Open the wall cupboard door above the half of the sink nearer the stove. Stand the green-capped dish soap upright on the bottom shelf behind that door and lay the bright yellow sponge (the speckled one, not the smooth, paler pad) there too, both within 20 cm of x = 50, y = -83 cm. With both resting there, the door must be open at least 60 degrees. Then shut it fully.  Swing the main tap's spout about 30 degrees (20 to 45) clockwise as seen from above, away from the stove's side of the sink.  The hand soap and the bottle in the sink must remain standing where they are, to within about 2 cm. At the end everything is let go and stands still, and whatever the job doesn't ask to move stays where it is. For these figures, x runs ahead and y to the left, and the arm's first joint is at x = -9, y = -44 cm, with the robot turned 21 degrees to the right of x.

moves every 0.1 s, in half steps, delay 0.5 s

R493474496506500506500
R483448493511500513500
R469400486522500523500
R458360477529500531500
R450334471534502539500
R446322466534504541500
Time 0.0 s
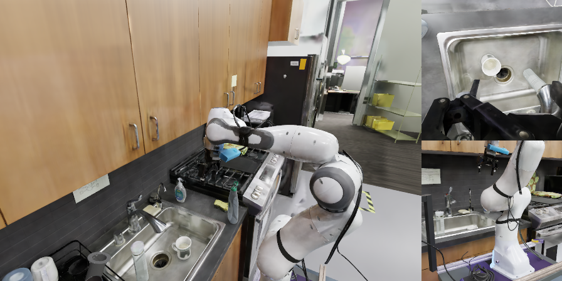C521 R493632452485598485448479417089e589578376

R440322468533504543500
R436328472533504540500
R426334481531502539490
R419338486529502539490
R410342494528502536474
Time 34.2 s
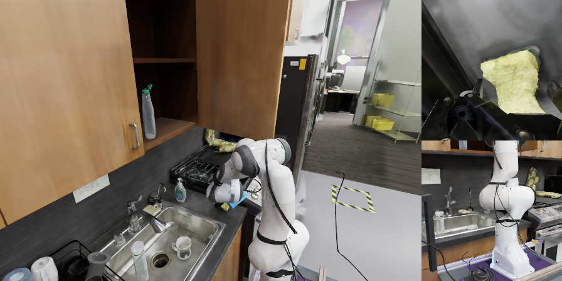C521 R516715519488593535426514435083e543579419

R498506504
hold
hold
hold
hold
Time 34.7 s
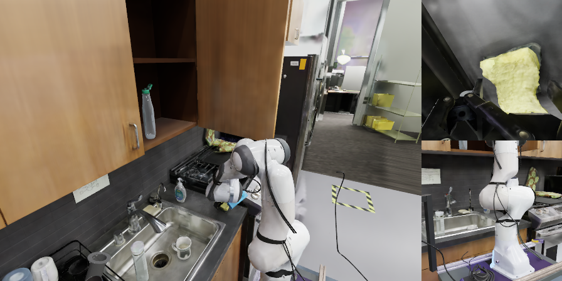C521 R515716519487593534425514435083e543580420

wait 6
R501496498500500500460
R501498498500500500460
R501498498500500500460
R501498498500500500460
R501498498500500500460
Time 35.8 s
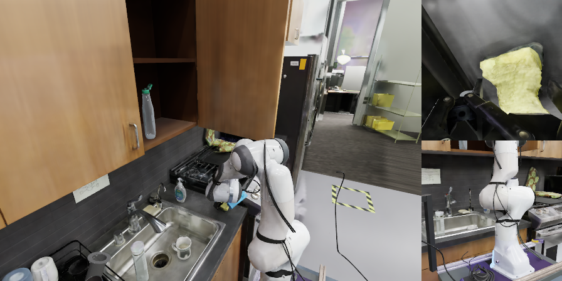C521 R515716520487593534425513435083e543580421

R502500496498500499460
R502500496498500499460
R502500496498500499460
R500500496
R500500496
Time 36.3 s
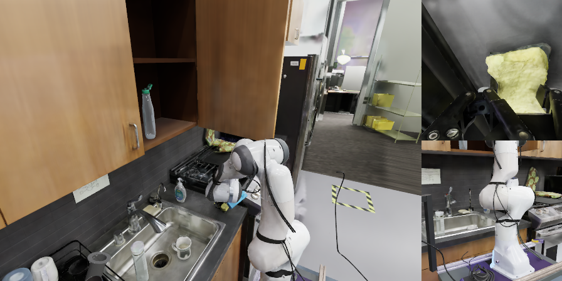C521 R515716520487593535425514435051e543580421

R500500496
R500500496
R500474496
R499448497
R496406495
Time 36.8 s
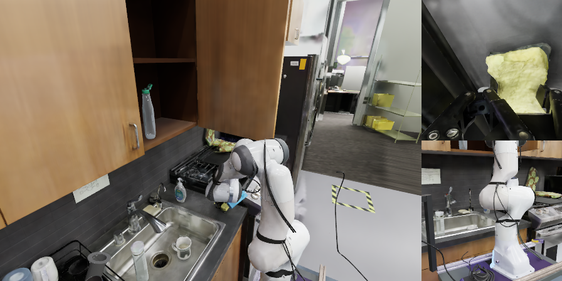C521 R515716520487593535425514435051e543580421

R490376493
R472360480502502505490
R454358471502502508490
R429362459504502509490
R410368451506500510490
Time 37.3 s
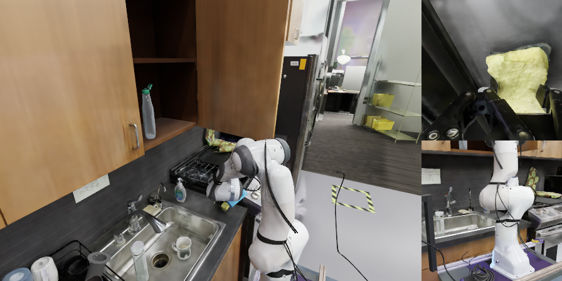C521 R515712520489593534426515434051e545578417

R404370450507498508490
R405370453505494507490
R417358460504490505490
R427346467504486502490
R438332476502482501490
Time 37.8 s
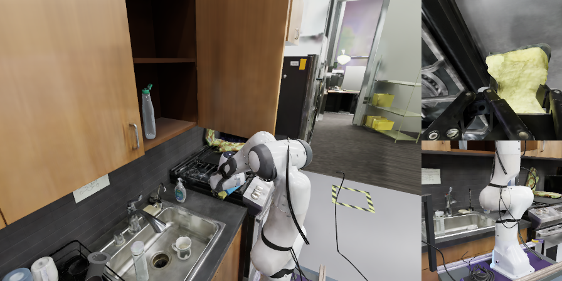C521 R507687516486593535426514435051e556573402

R446322478501476498490
R455318482499470497490
R457316483499464497490
R456318485497462496490
R455320487496460498490
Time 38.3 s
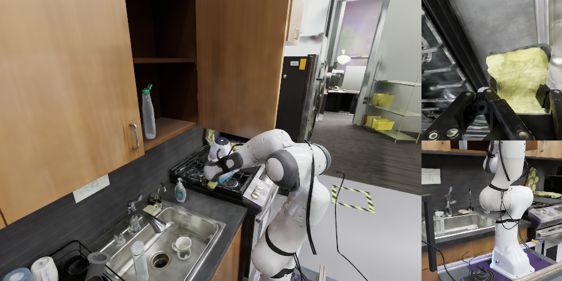C521 R492661507481591536430513430051e566572389

R451322489496460498490
R448322490495460497490
R447326494495460497490
R441328500496460498490
R433344514499468502490
